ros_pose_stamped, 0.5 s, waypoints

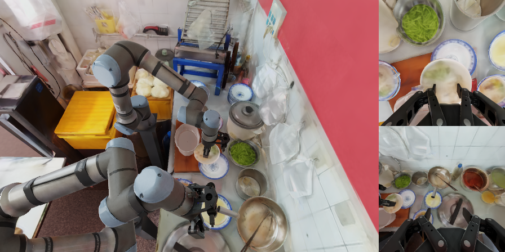R 376 -376 409, 45 -4 -89, -1 -100 4, 87. L 417 -1 144, 0 0 -100, -23 -97 0, 55. Camera 321 -504 1091, 0 58 -81, 100 1 0
right_pose: {position: {x: 0.3761, y: -0.3758, z: 0.4086}, orientation: {x: 0.973, y: 0.000, z: 0.230, w: 0.019}}
right_gripper: {position: 0.0872}
left_pose: {position: {x: 0.4175, y: -0.0006, z: 0.1443}, orientation: {x: 0.993, y: -0.114, z: 0.000, w: 0.001}}
left_gripper: {position: 0.0546}

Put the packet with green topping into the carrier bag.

left_pose: {position: {x: 0.3009, y: 0.1048, z: 0.1384}, orientation: {x: 1.000, y: -0.009, z: 0.001, w: 0.001}}
left_gripper: {position: 0.0140}
